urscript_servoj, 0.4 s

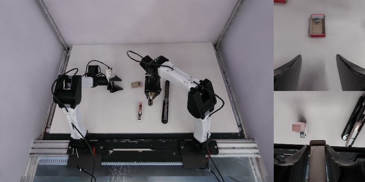R joints 38 112 98 -72 -4 40, 264 -56 129, 1 10 -100, -3 -99 -10, 26. L joints -4 117 59 5 70 51, 392 135 50, 15 -95 -26, -99 -16 0, 60. Camera -167 -6 957, 49 3 -87, 0 -100 -3
servoj([0.6583, 1.9520, 1.7101, -1.2607, -0.0654, 0.7057]) # right
rq_move(177) # right
servoj([-0.0673, 2.0446, 1.0381, 0.0818, 1.2304, 0.8921]) # left
rq_move(76) # left

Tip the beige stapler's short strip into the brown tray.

servoj([0.6127, 2.1132, 1.6138, -1.3199, -0.2283, 0.7078]) # right
rq_move(255) # right
rq_move(78) # left
